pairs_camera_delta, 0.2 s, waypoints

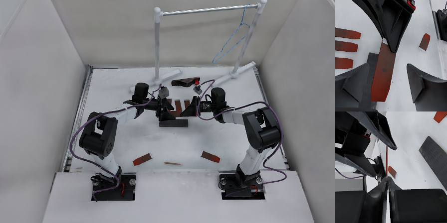R 76 11 963, -98 0 22, 21 16 96, 2. L 26 4 956, 97 12 21, 8 68 -73, 63. Camera 978, 0 -50 -87

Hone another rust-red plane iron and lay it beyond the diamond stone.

R: position x=+3 y=+7 z=-1 rotation rx=+12.5 ry=-6.2 rz=+1.2 grip=-2 | L: position x=-5 y=+11 z=+7 rotation rx=-16.0 ry=+6.9 rz=-5.2 grip=+1
